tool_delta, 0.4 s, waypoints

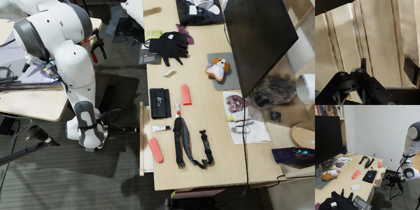R -113 1028 361, 83 53 18, 56 -82 -16, 60. Camera 919, 0 89 45, 100 0 0

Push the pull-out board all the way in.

R493536572455491482500
